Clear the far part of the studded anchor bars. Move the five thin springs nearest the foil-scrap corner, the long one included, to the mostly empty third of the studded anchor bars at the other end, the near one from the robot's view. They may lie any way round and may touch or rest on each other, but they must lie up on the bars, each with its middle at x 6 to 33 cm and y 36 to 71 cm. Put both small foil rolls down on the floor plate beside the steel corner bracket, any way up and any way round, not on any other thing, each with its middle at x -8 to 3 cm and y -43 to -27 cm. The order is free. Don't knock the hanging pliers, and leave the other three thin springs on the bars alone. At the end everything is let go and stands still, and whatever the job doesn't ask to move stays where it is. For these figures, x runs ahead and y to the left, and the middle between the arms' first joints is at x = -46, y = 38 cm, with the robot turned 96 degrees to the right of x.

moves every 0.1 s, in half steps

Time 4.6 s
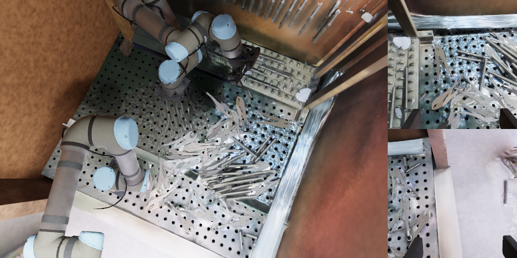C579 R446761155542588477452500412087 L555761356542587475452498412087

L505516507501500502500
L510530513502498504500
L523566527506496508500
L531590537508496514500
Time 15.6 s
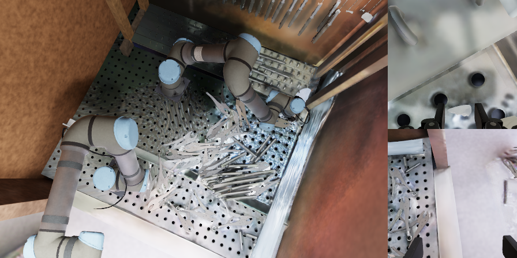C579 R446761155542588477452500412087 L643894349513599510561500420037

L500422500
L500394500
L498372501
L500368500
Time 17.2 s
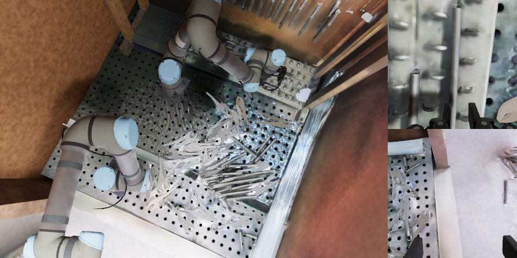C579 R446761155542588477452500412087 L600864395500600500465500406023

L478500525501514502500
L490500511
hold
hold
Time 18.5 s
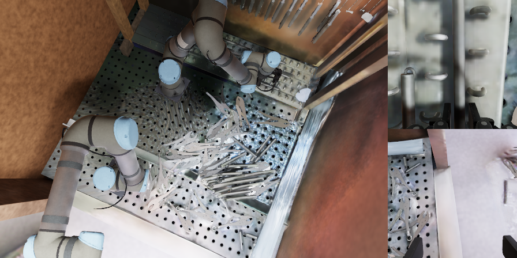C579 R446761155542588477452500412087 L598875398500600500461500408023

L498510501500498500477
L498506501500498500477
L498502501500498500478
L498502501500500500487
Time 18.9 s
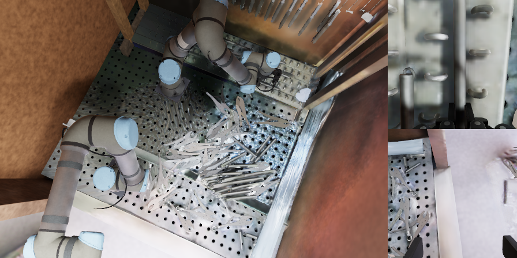C579 R446761155542588477452500412087 L598876398500600500462500407012

L498502501500500500487
L498502501500500500487
L498490501
L498478501
L498458501
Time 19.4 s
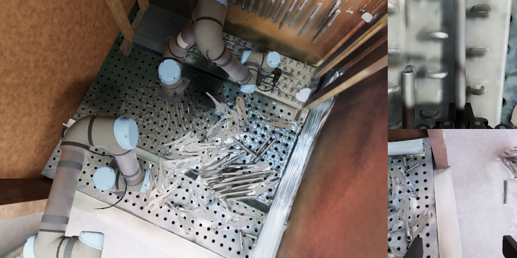C579 R446761155542588477452500412087 L598874398500600500462500407012

L502446499
L502448499
L502458499
L502476499
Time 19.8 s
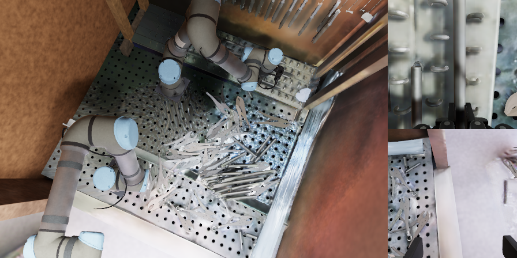C579 R446761155542588477452500412087 L598866398500600500462500407012

L503488501
hold
hold
L486498508
L472496516
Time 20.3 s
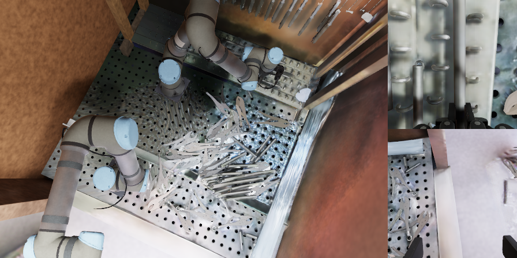C579 R446761155542588477452500412087 L597865398500600500462500407012

L437496536
L416496548
L388496564
L377494569
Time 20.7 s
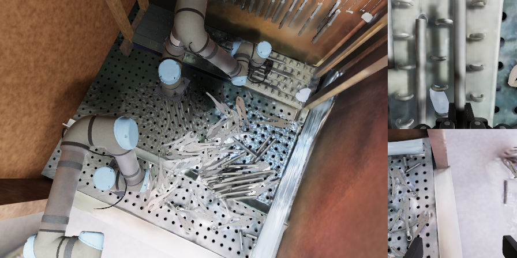C579 R446761155542588477452500412087 L581865407500600500462500407012

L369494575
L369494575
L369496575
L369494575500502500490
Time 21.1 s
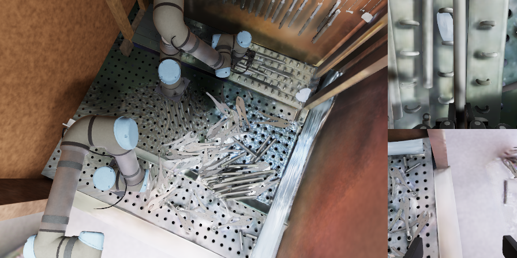C579 R446761155542588477452500412087 L557864421500600500462500408011

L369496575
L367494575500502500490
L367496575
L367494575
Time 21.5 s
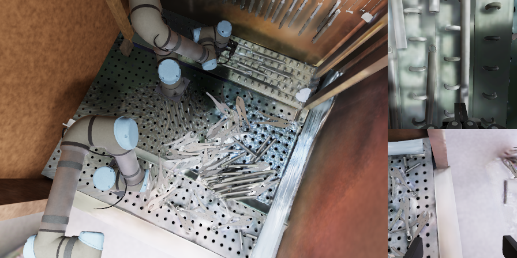C579 R446761155542588477452500412087 L533863434500600500461500408000

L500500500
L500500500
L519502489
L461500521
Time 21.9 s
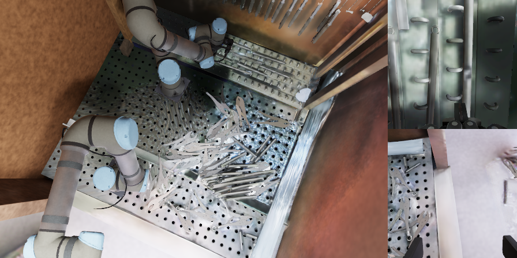C579 R446761155542588477452500412087 L530863436500600500461500408000

hold
hold
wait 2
L512498493500500500523
L526498484500502500523
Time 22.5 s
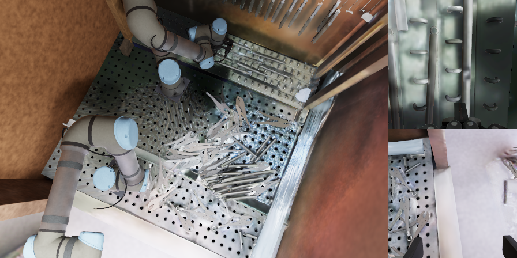C579 R446761155542588477452500412087 L531863435500600500461500408007

L555498467500502500522
L574498455500504500509
L588498446
L588498446500504500500
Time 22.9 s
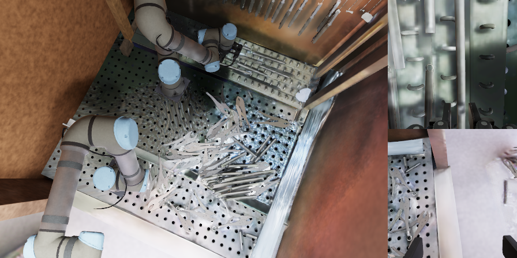C579 R446761155542588477452500412087 L544862428500600500459500409023

L568498460
L550498469
L520500487
L510500493
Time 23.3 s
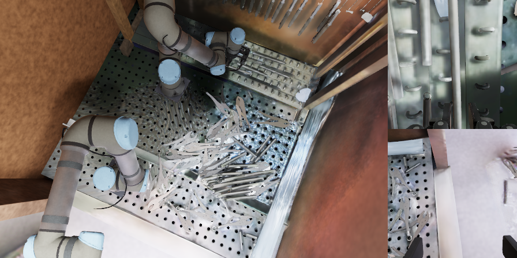C579 R446761155542588477452500412087 L552862423500600500458500409023

hold
hold
L503514501
L503530501500496500500
L503546501
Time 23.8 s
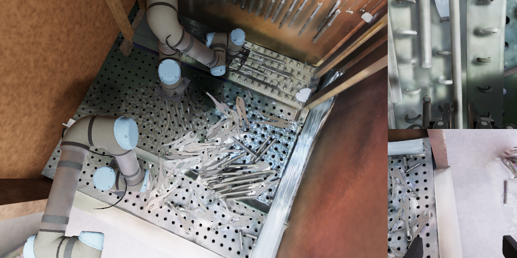C579 R446761155542588477452500412087 L552865423500600500459500409023

L501550502500494500500
L500546500
L498540501
L498528501
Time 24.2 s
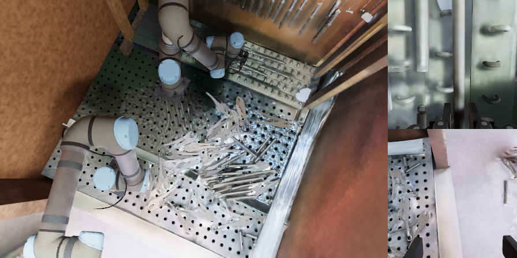C579 R446761155542588477452500412087 L552873423500600500461500408023

L500522500
L500510500498500501477
L497506499498500501477
L498502501500500500478
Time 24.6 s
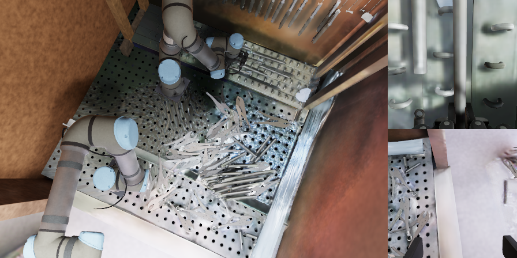C579 R446761155542588477452500412087 L552875423500600499461500408013

L500502500500500500487
L500500500501500502487
L498500501501500502487
L498490501
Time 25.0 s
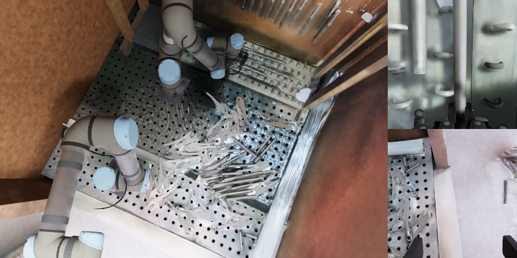C579 R446761155542588477452500412087 L552875423500600500461500408013

L498478501
L500458500
L502448499
L504450498
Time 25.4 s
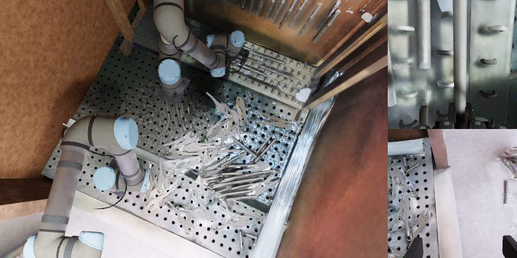C579 R446761155542588477452500412087 L552868423500600500461500408013

L502458499
L502476499
L500488500
hold
